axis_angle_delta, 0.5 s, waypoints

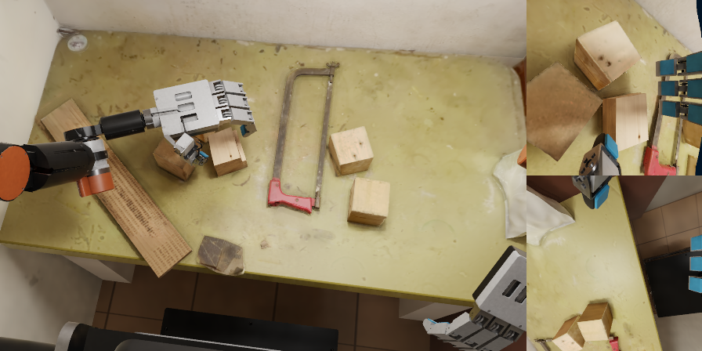R 272 -482 152, 55 0 -84, 48 -82 32, 141, tips -102 -34 150, -164 -200 127, -135 -219 125, -105 -236 123. L 532 113 95, 9 1 -100, 80 -59 7, 83, tips -103 52 142, -124 154 144, -94 167 143, -62 177 139. Camera 62 -55 1167, 35 4 -93, 12 -99 0

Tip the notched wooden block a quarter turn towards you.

right gripper: 14.2; ring: 0.0 0.0 0.0
left position: 0.0 -0.2 -3.3; rotation: 0.58 -0.23 -0.78 0.2; gripper: 8.6; thumb: 0.0 -0.1 0.0; index: 0.0 0.0 0.0; middle: 0.0 0.0 0.0; ring: 0.0 0.0 0.0
